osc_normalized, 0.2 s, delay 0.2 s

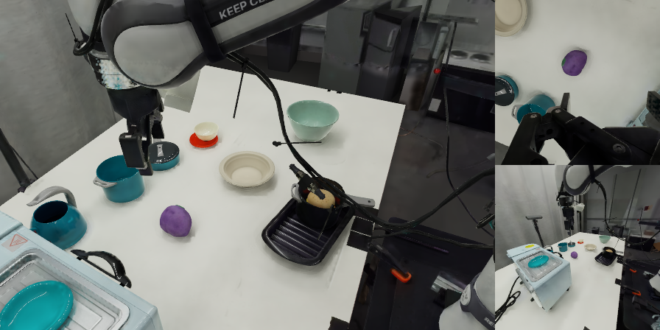R 623 86 294, 4 -14 -99, -37 92 -14, 87. Camera 257 481 682, 33 -71 -62, -91 -42 0

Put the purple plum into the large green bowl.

[0.020, -0.080, -0.107, 0.022, 0.006, -0.072, -0.99]
